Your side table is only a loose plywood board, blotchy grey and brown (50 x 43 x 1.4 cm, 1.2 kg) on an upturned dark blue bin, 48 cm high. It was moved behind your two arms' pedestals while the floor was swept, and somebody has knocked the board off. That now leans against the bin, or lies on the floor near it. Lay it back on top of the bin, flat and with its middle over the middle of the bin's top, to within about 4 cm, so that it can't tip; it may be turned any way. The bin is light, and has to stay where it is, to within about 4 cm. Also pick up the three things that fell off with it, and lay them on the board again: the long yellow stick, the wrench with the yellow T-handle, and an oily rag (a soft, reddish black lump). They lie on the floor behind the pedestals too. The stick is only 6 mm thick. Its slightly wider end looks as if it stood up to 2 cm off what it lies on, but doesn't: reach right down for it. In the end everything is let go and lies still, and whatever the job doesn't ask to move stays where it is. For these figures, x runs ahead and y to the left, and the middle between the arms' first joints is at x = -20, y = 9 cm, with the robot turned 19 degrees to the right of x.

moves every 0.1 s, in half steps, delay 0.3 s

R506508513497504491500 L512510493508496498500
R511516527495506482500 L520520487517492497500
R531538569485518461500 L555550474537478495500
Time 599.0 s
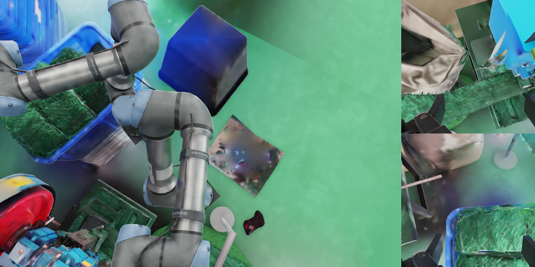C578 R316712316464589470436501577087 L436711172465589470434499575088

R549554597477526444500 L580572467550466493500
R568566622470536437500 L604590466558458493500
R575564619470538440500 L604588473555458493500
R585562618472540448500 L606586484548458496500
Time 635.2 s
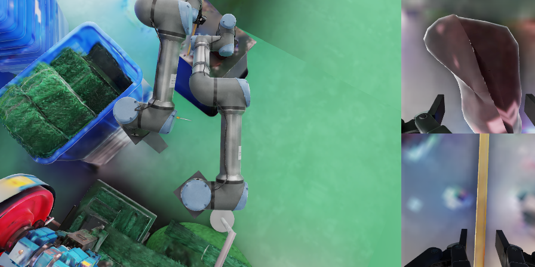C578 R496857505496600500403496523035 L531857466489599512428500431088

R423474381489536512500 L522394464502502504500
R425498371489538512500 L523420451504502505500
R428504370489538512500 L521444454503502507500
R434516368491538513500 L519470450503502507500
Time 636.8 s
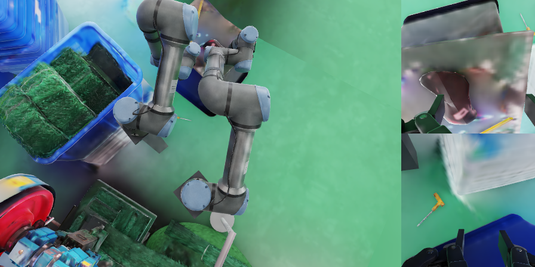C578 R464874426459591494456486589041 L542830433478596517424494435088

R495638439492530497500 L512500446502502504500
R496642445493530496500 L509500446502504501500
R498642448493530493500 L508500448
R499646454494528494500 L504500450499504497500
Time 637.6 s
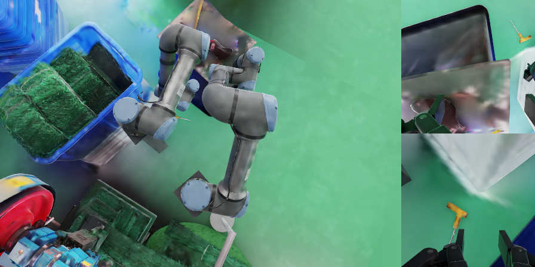C578 R462927401460592502496496600041 L546832411475595520421493439088

R499646466496526492500 L490502457495502489500
R494640472497522493500 L488502461496502488500
R490632479497518493500 L488502461494502487500
R486604488498512496500 L489500469496502488500
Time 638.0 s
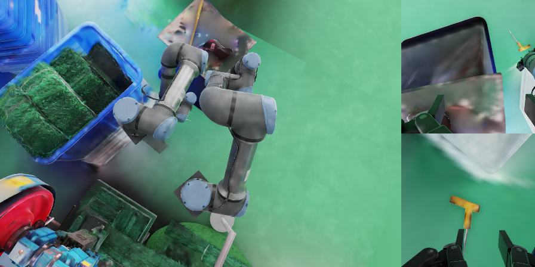C578 R462954393466594505513499599041 L545833403481597518419495441088

R486580496498508499500 L492498476497502491500
R488546499 L496496485
R492528502 L498496492
R496510502 L498496499
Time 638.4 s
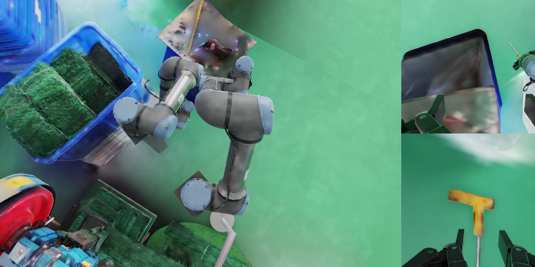C578 R460976390470595507524500597041 L543835396489598515419499442088

R499504502 L500496500
L499496502
L501494503
L501494503
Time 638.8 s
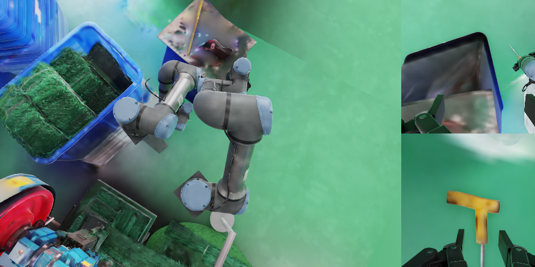C578 R459981389470595507525501597041 L543835394490599514418500442088

L502496501
hold
hold
hold
hold
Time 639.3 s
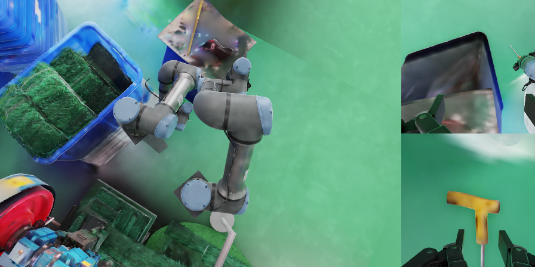C578 R459981389470595507525501597041 L543834394490598514418500442088

R501506503
R499512504
R497520505
R493522503
R492524502
R493522500
R493518500
R494514501
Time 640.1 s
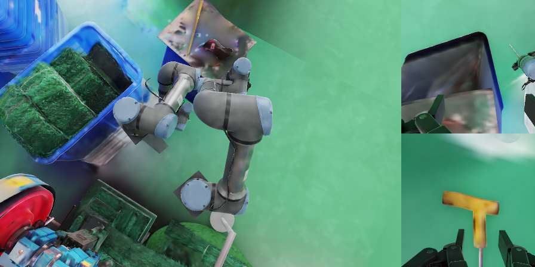C578 R458984390470595507525500597041 L543834394490598515418501442088

R497508501500498500460
R498504499500498500460
R498502499500498500460
R500502500500500500475
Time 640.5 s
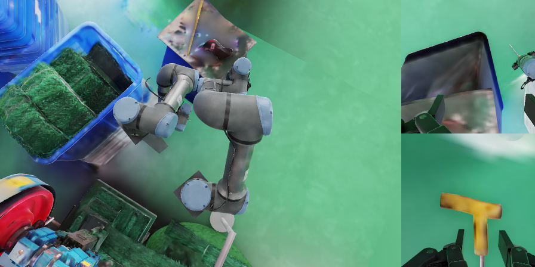C578 R457987390470595507525500597041 L543834394490598515418501442088

R500502500500500500483
R501500498500500500483
R500500500500500500483
R500500500
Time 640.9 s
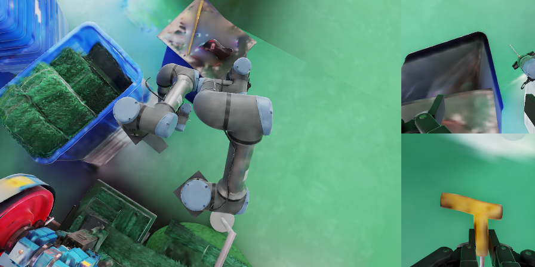C578 R457988390470595507524500597017 L543834394490598515418501442088

R500500500
R497498493
R499498494
hold
hold
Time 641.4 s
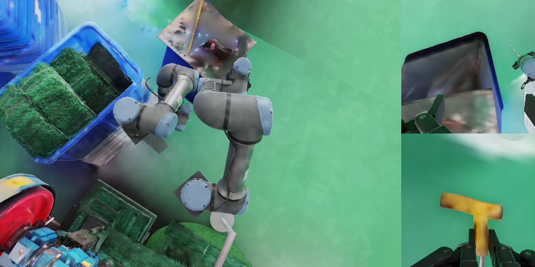C578 R457988390470595507524500597017 L543834394490598515418501442088

R501486498
R504472498
R510440499
R515418503
R512376511496496502490
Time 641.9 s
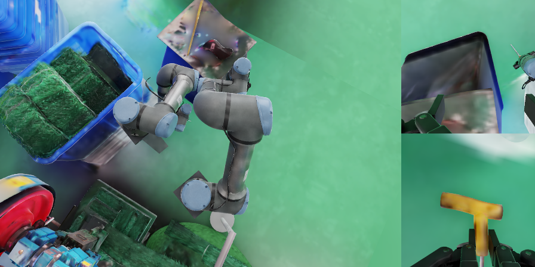C578 R457987389470595507524500597017 L543834394490598515418501442088

R508350520494492506490
R502330530490488508490
R500332533491488511490
R499332538489488512490
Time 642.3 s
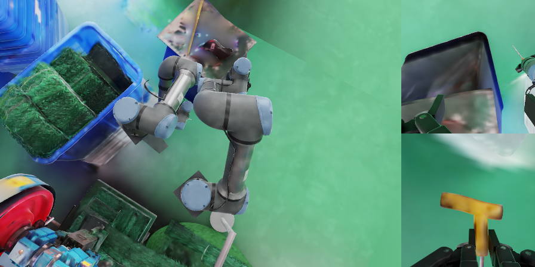C578 R458970389469595505523502597017 L543834394490598515418501442088

R500334540488488514490
R503334543488488514490
R504334541490486515490
R501332542492486516490
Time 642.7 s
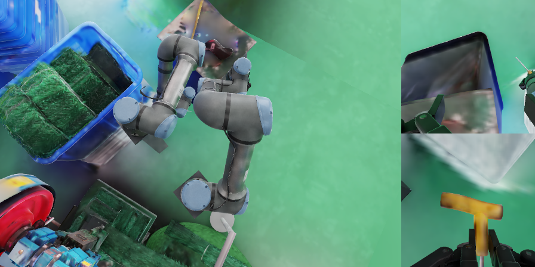C578 R458939395462592496515510598017 L543834394490598515418501442088

R498334542492486516490
R493334546491486513490
R488336550492486512490
R482338556493484507490
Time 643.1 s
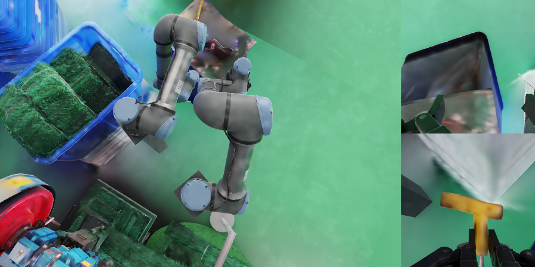C578 R459913401455588488506517598017 L543834394490598515418501442088

R477340559494482506490
R475346570497474501490
R475352577501470498490
R480368602509462494490
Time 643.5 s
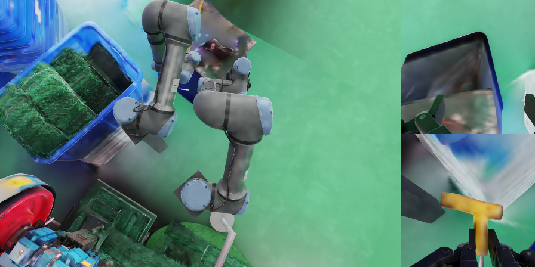C578 R457883409450584478496523597017 L543834394490598515418501442088

R486380618514460493490
R501414643520454492490
R513440655522452493490
R528480665519450496490
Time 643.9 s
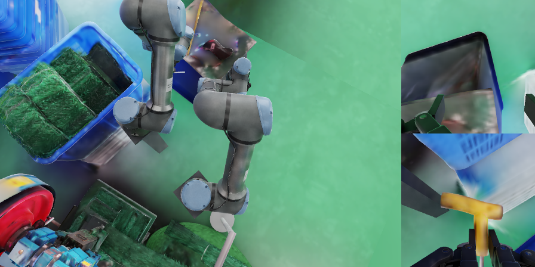C578 R452854426457585469476522594017 L543834394490598515418501442088

R534500662516452498490
R543522660514454500490
R545528660516454501490
R544540651516454501490
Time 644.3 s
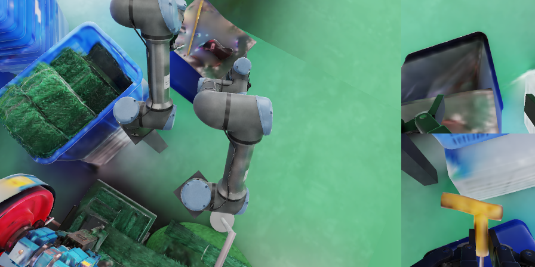C578 R455845454469590469449512585017 L543834394490598515418501442088

R543542646516456501490
R532552610514466500490
R524560583512476501490
R511560541506486499490
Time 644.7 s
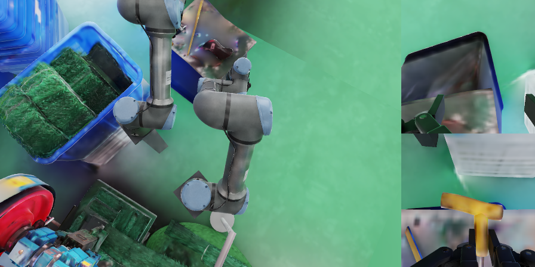C578 R462849480477592470429505570017 L543834394490598515418501442088

R508552524503492499490
R501532506
R501520503
R500508500
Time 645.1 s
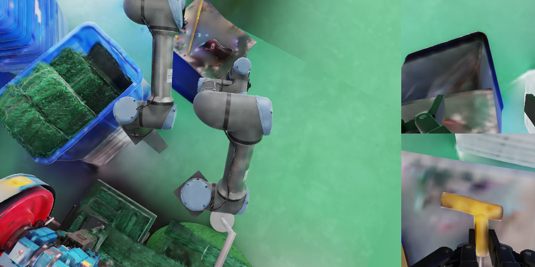C578 R467859496482595473418500557017 L543834394490598515418501442088

R500504500
hold
hold
R500500500500500500523
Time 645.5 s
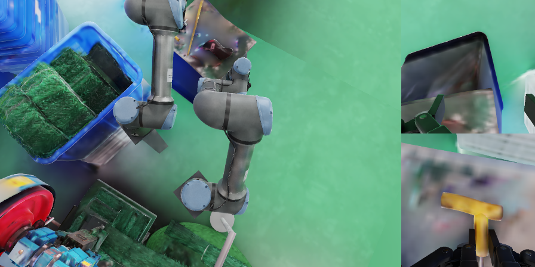C578 R467864497482595473417500556017 L543834394490598515418501442088

R500498500500500500523
R501496503500500500523
R501494503500500500514
R503480507
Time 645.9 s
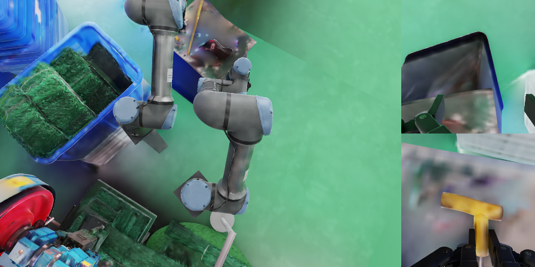C578 R467864497482595473417500556021 L543834394490598515418501442088

R506468509
R512438518
R515420524
R519392532
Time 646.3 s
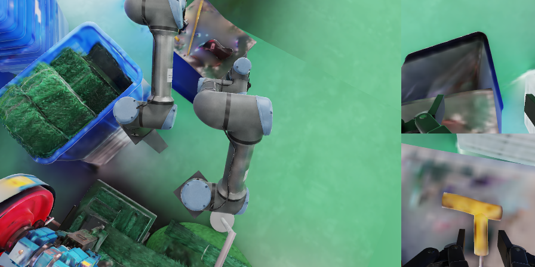C578 R467863497482595473417500556040 L543834394490598515418501442088

R523378537
R524378535
R522390532
R514422522
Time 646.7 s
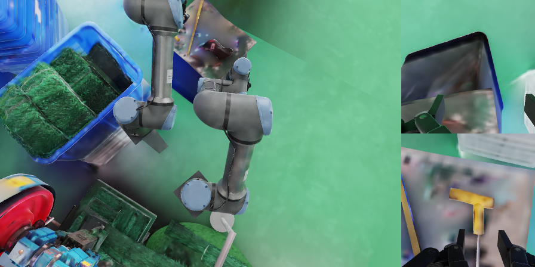C578 R470848501482595473417500556040 L543834394490598515418501442088

R509444516
R503474507
R502486504
R502494501
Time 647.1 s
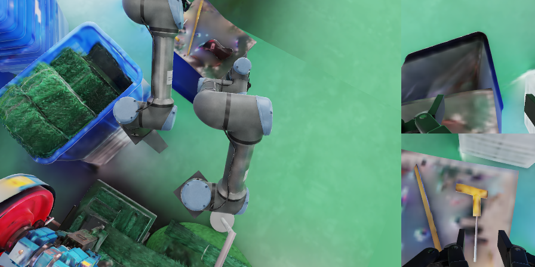C578 R473831506482595473417500556040 L543834394490598515418501442088

R502494501
R502496501
hold
hold
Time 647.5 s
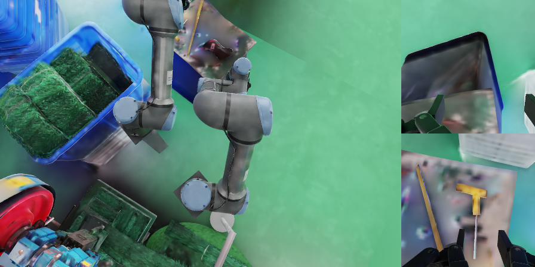C578 R473829507482595473417500556040 L543834394490598515418501442088

hold
hold
hold
hold
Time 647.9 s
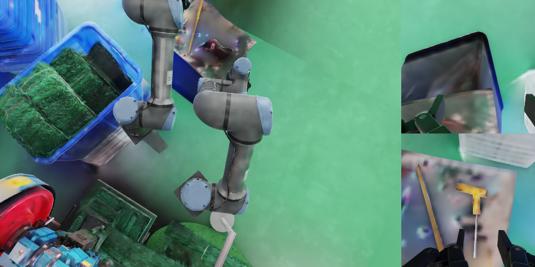C578 R474828507482595473417500556040 L543834394490598515418501442088

hold
hold
hold
hold
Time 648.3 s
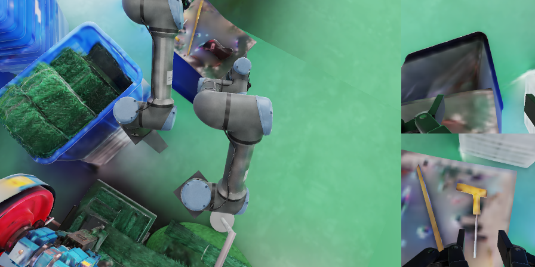C578 R474828507482595473417500556040 L543834394490598515418501442088

hold
hold
hold
hold
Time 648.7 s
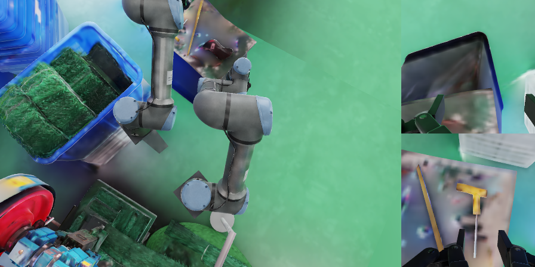C578 R474828507482595473417500556040 L543834394490598515418501442088

done
